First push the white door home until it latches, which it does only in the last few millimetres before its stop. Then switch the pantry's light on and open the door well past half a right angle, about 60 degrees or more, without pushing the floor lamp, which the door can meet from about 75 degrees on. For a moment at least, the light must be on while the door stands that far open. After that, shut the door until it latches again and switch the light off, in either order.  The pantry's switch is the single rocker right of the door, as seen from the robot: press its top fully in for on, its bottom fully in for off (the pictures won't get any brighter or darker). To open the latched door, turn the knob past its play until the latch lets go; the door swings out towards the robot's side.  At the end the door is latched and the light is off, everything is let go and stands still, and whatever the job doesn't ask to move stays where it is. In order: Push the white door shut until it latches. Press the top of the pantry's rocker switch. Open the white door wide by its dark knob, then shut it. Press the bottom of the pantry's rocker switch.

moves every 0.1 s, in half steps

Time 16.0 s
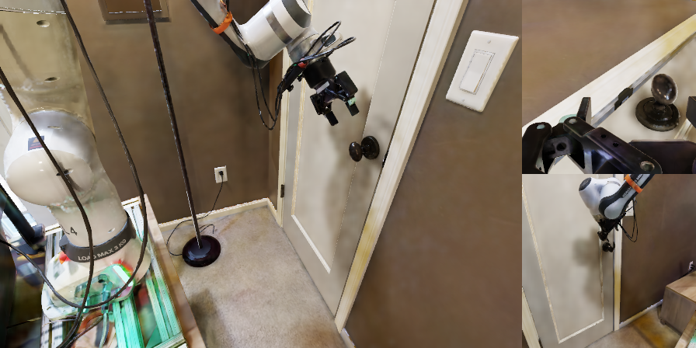C537 R556578410550573453471565570089e445479366

R531578530492502493500
R535578519494502493500
R539572508496502493500
R540562504498502492500
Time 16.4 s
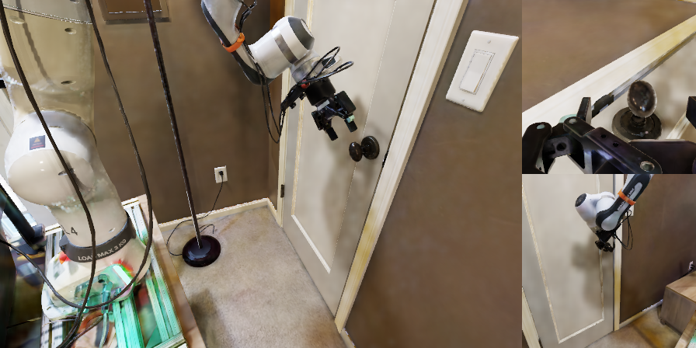C537 R559590413549572451472567569089e453485371

R541552499498500492500
R533530499500500492500
R530522498500498492500
R528516496500498492500
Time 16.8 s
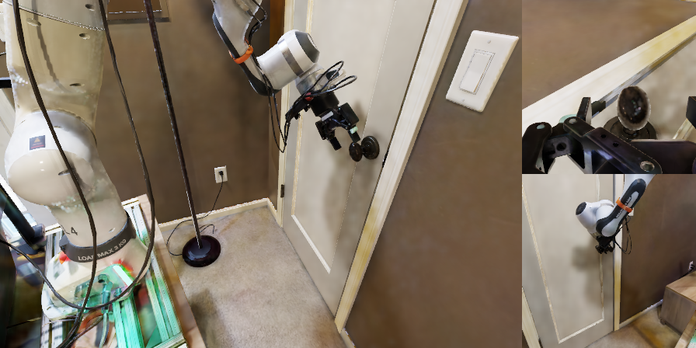C537 R563597412549571450472567569089e457488374

R527514492500498492500
R525512493501498494500
R523512493503498493500
R523512493503498493500
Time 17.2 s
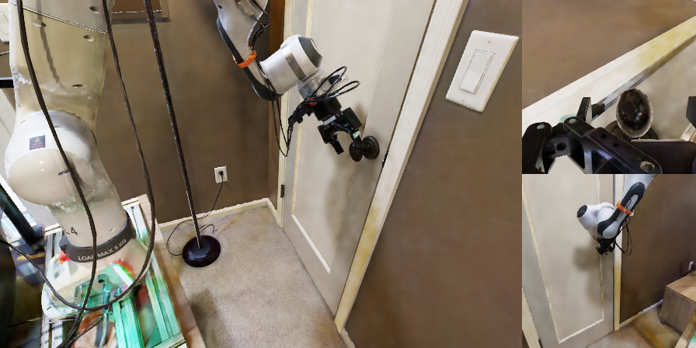C537 R565600411549571450472567569089e459489374

R523512493503498493500
R523512493501498494500
R520506496501498494500
R516502499501498494500
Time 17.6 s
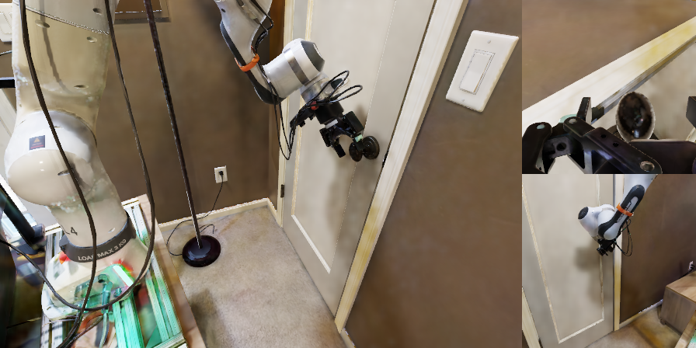C537 R566601410549571449472568568089e460490375

R515498501503498493500
R513496501503498493500
R512496499503498493500
R508498498501498494500
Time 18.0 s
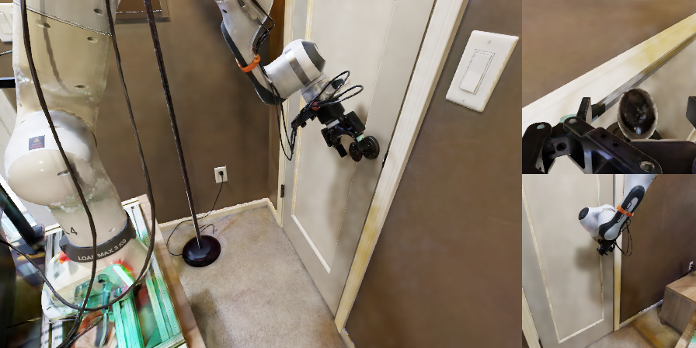C537 R567601410551570450473568569089e460490374

hold
hold
R494502501
R494502501
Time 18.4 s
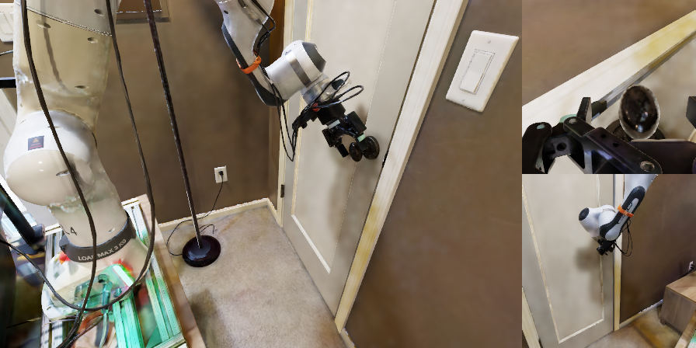C537 R568601410552570451474568569089e461491374

R494500499
R495500497
R495500497
R497498497
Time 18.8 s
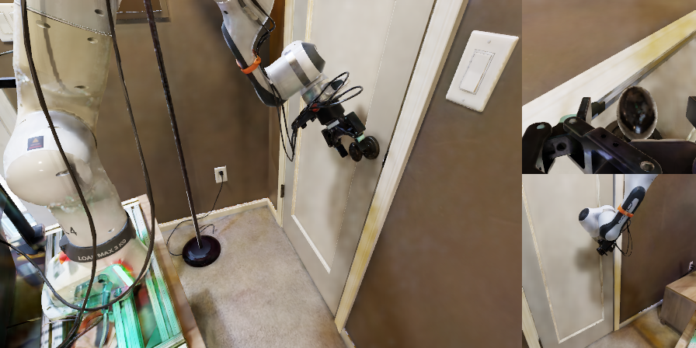C537 R568602410552570451474568569089e461491374

R497498497
R498496498
R498496498
R498496498
R498496498
R498496498
R500496498
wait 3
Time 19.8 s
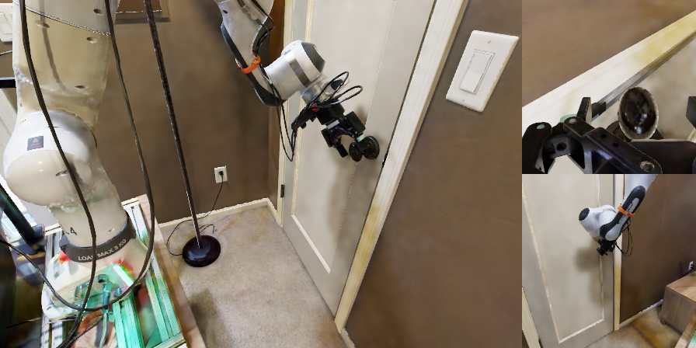C537 R568601410552570451474568569089e461490374

hold
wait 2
R502502500500500500460
R504504499500500500460
R504504499500500500460
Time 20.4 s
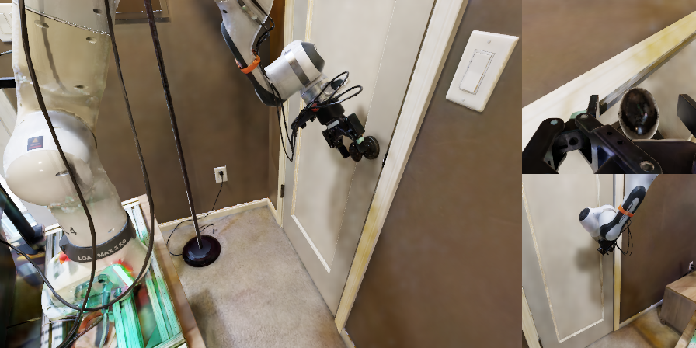C537 R568601410552570450474568569071e460490374

R504504499500500500460
R504506499500500500460
R504506499500500500460
R504504499493500497460
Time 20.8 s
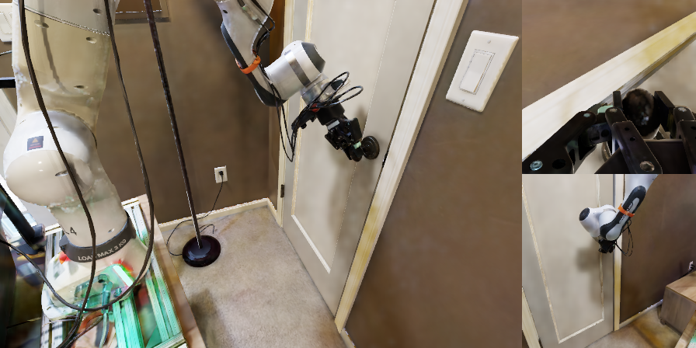C537 R568601409552570450474568568036e461490374

R506504499487500495464
R506502499476500491464
R505500497467502489464
R507500496463502488490
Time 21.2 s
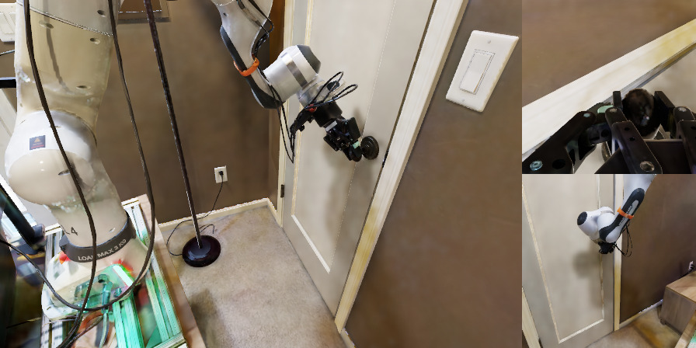C537 R567601409555563445477575562036e461492376

R510500498461502488490
R510498498459502488490
R510498498458502486490
R503498497461504488490
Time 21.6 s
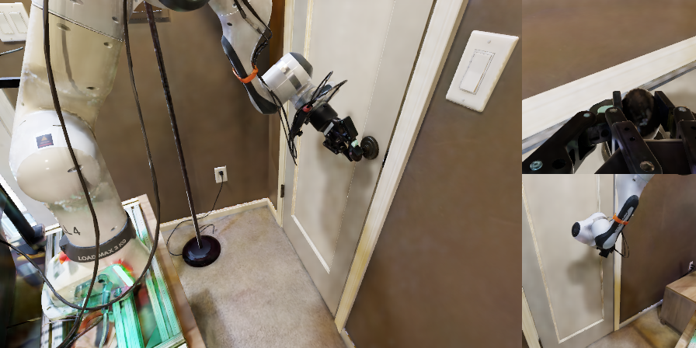C537 R567600408559549436482586548036e462496382

R495498495463506490490
R480500492474510493490
R465502489483512497490
R446502485494516501490
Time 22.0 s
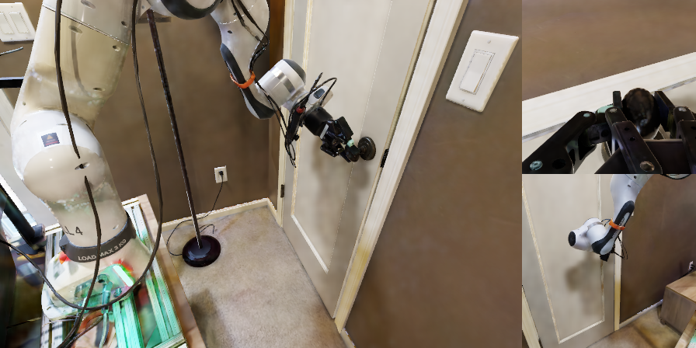C537 R565600407559539429487591539036e462498386

R426504481503520503490
R406506479514524507490
R389508477522528509490
R377508479529528510490
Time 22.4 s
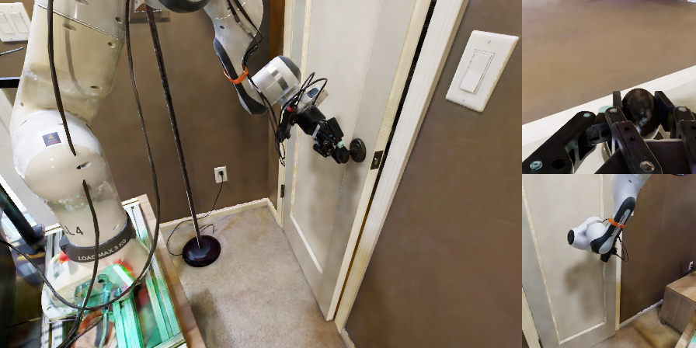C537 R556600405552543427488589544036e459495385

R373508482533528509490
R376508486534526507490
R379508489536524507490
R384508494538524506490
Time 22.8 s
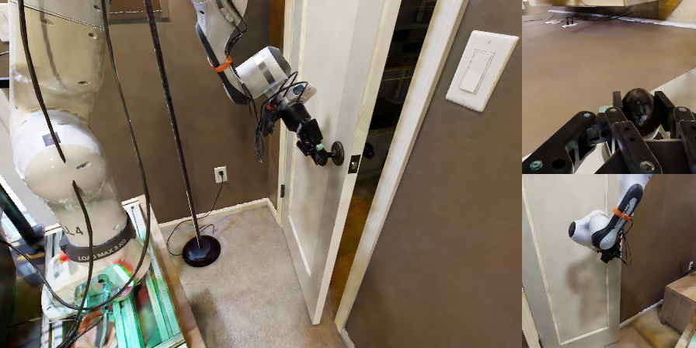C537 R540601403543555428491582557036e453488380

R385508496540524506490
R385508500540524504490
R384508502540524504490
R385508506539524502490
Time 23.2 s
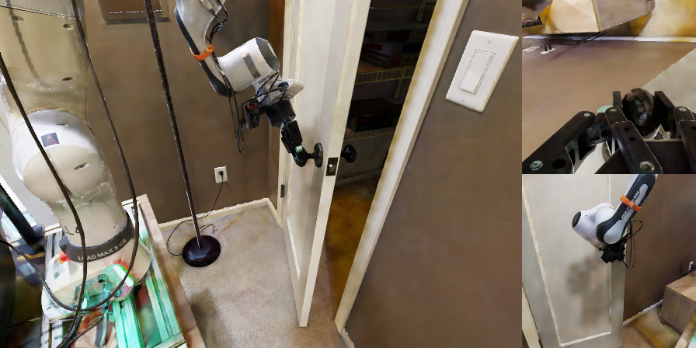C537 R526601403535567434496571570036e445482373

R385508508539526502490
R386508512537526502490
R386506514537526500490
R387506518539526500490
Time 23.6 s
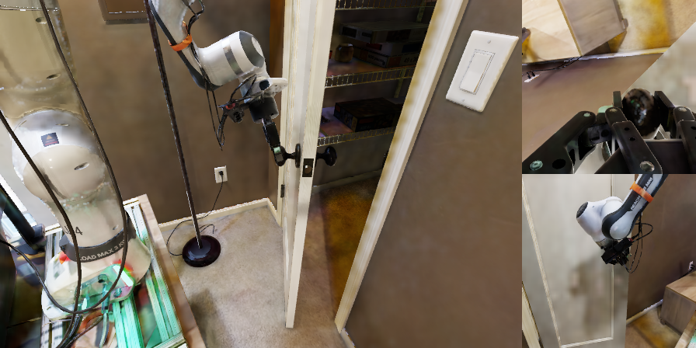C537 R512602405529577443504559581036e436477367

R390506520538526498490
R390506523538526498490
R391506525538526496490
R390506530538526496490
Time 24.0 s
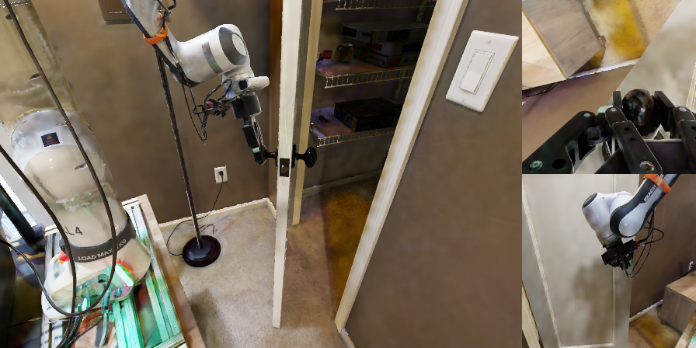C537 R498602408526585454513544589036e426474360

R390506532536526496490
R391506536536526494490
R391504538536526494490
R394504541538526494490
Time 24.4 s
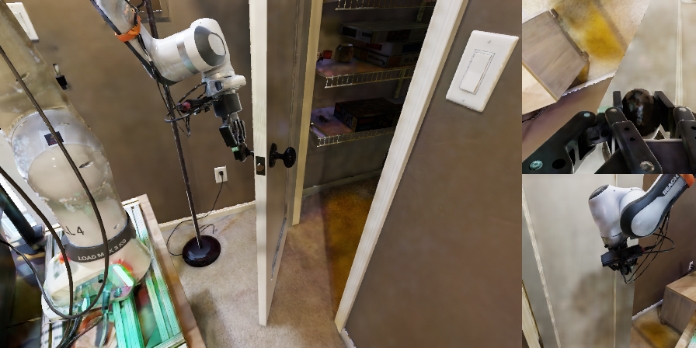C537 R485602412525590465524530592036e417472353

R395504543537526492490
R397504545537526492490
R400504548535524492490
R402504550535524492490
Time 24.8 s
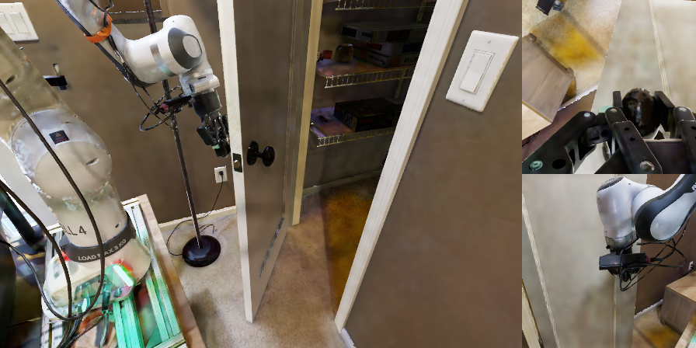C537 R472603418527593477535513593036e409472347

R403504552535524492490
R405502555535524490490
R406502557533524491490
R408502559533524491490
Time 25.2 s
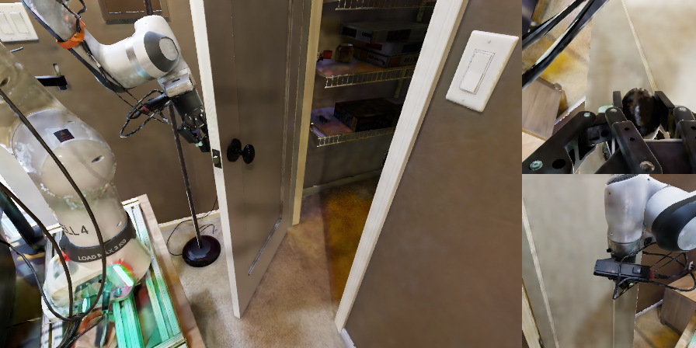C537 R460603425532594488544496589036e402473342

R409502560533524491490
R411502562530524489490
R413502564530522489490
R416502565525522493490
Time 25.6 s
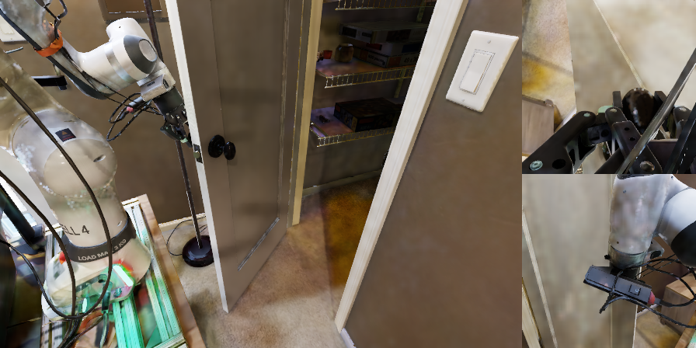C537 R448602434539592499552479582036e398474341

R418502565519522494490
R427502561513520495490
R434502557507520496490
R441502551505518497490
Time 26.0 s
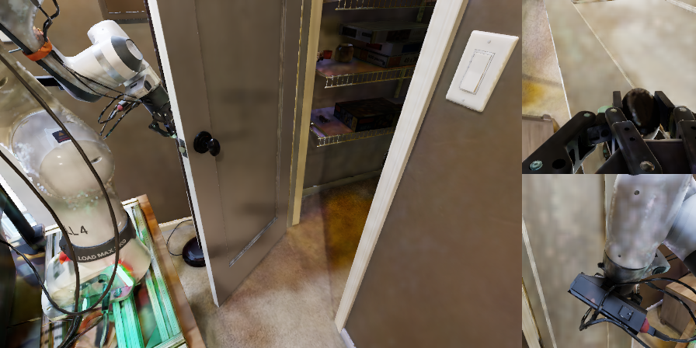C537 R439602442543590505558468575036e395475344

R457502538500514500490
R462502533498512502490
R467502528497510503490e506500536
R467502528497510503490e499500535
